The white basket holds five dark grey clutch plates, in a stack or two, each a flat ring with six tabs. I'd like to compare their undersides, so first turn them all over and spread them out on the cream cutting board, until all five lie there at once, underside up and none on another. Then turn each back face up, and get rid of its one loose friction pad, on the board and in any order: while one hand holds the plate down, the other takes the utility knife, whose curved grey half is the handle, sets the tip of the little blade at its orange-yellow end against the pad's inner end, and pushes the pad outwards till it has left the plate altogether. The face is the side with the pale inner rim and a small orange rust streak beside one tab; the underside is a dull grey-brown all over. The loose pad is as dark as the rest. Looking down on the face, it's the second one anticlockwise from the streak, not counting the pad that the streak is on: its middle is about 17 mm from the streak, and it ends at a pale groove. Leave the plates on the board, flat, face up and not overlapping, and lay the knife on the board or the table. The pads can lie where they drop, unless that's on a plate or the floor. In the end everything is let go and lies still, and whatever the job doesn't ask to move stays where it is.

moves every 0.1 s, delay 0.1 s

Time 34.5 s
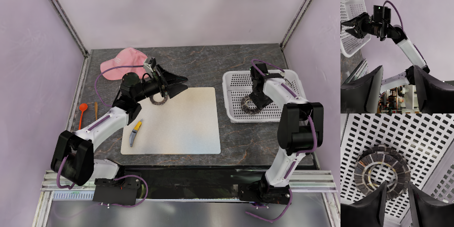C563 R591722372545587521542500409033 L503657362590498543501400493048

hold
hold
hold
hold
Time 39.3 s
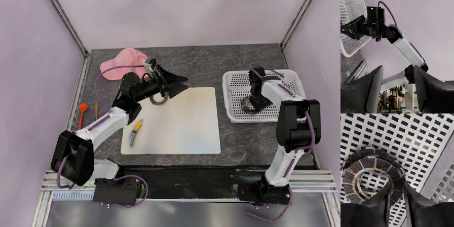C563 R592726370547587515537496407020 L503657362590498543501400493048

R499478504503500500490
R499479505504500500490
R499479506504500500490
R499479507505500500490
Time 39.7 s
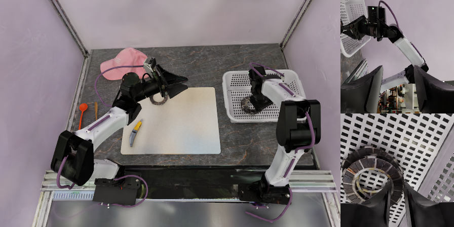C563 R592726369547587514537495407020 L503657362590498543501400493048

R499480507505500500490
R499485505504500500490
R499492502
hold
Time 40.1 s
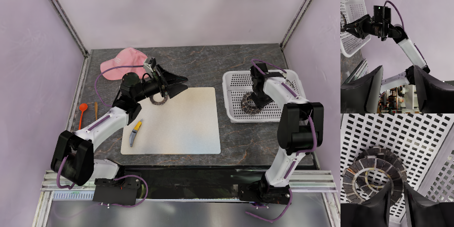C563 R592720371546587518537499407020 L503657362590498543501400493048

R500503499
R500503499
R500503500
R500503500
R500503500
R500503500
R500503500
R500503500
R500503500
R500489500504500500490 L496500501
R500476500508500500490 L492500501
R499456501514500501490 L492500501
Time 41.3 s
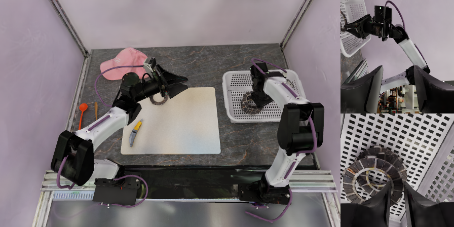C563 R591719371546587518537500407020 L503657362590498543501400493048

R499438502520500502490 L493500500
R490429505527498507490 L499500500
R482429507530497511490 L505500499
R465436512535491521490 L505500499
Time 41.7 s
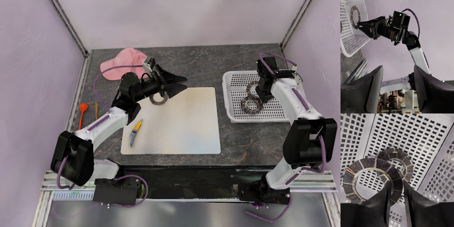C563 R591701372545582536537519409020 L503657363590498543501400493048

R450441519538486528490 L503500500
R434447519540479535490
R424446520543473538490 L500500503
R422451512541469537490 L500500503
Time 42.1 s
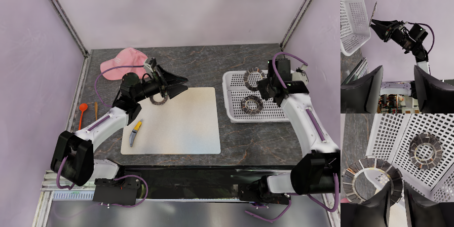C563 R580684373524572565536555425020 L503657362591498542501400492048

R424450505540467535490 L500500503
R428448498540465532490 L500500503
R430446492541464530490 L500500502
R432445485541462527490 L500500502
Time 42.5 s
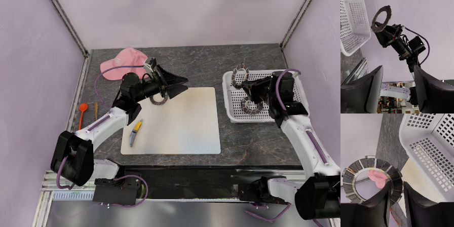C563 R560677372482548586527587458020 L503657362591498542501400493048

R433444479541461524490
R436449475540460521490
R439454470539460519490
R444472475532464515490
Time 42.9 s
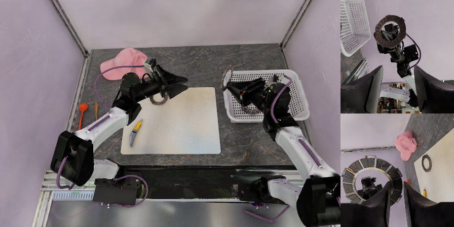C563 R543670368449516584514598490020 L503657362590498543501400493048

R449489480524468512490
R450500485517473509490
R452505488512477507490
R456504490509482504490
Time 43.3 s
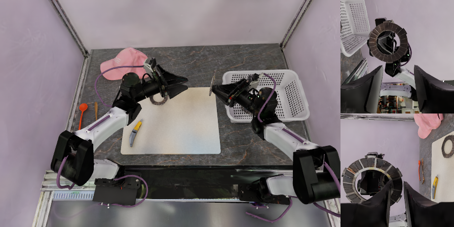C563 R530674368431504572506600500020 L503657362590498543501400493048

R461502494507487503490
R467491493509489503490
R469481493511489503490
R480476494512492504490
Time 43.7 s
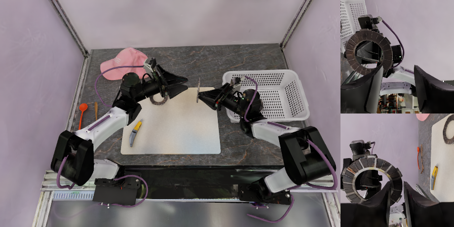C563 R517682366422506562505600497020 L503658362590498543501400493048

R489476496512494503490
R497480497510496503490
R498482498510497503490
R498482498509497503490
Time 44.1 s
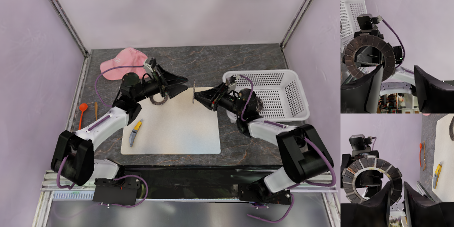C563 R514680365420504560505600499020 L503658362590498543501400493048

R498482498509497503490
R498484498509497502490
R499487498507497502490
R499492497505497501490
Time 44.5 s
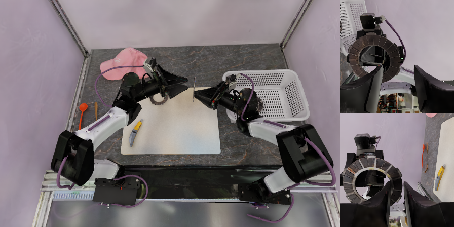C563 R514677365420499559502600505020 L503658362590498543501400493048

R500497497503498500490
hold
hold
R501502500
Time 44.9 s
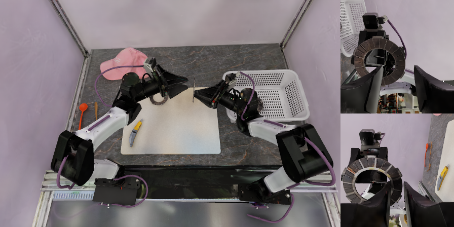C563 R513675364418497557501600508020 L503657362590498543501400493048

R501502501
R500502501
R500502500
R500502500
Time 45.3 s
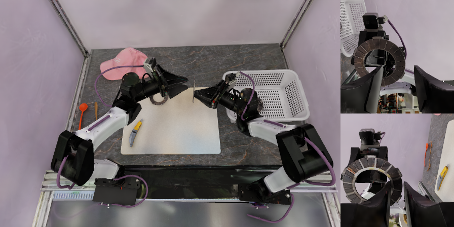C563 R513675364418497557502600508020 L503657362590498543501400493048

R501502501
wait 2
L505499499
L509498498
L514498498
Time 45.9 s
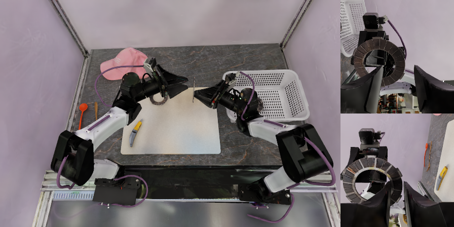C563 R513675364418497557502600508020 L504657362591498542501400492048

L516499498
L514501500
L511502501
L506502502
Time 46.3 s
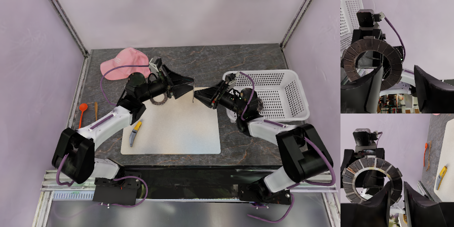C563 R513676364418497557502600508020 L509656361591498541501400492048

L502501503
L500501503
L500501502
hold
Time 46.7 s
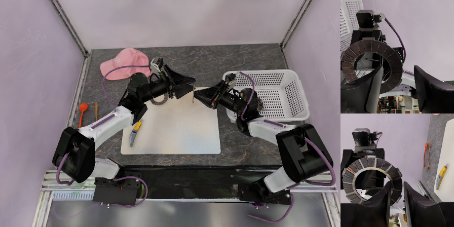C563 R513676364418498557502600508020 L510656361591498542501400493048

L500501502
hold
hold
hold
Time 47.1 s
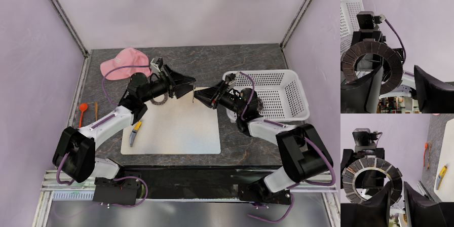C563 R513676364418498557502600508020 L510657361590498543501400493048

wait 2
L500500499500499500460
L500500499500499499460
L500500499500500499465
L499499499501500499481
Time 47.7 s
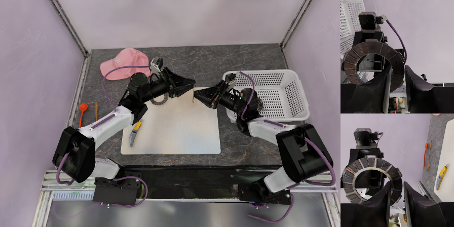C563 R513676364418497557502600508020 L510657362590499543502400493020

L499499499501500499481
L499499499501500499481
R500500499499500500521
R500500499499500500521
R500500499499500500519
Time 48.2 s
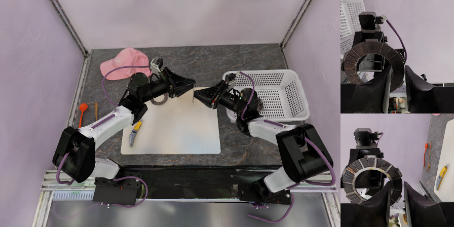C563 R513676364418497557502600508029 L510657362590498543501400493020

R500500500
hold
L500503499
L500503499
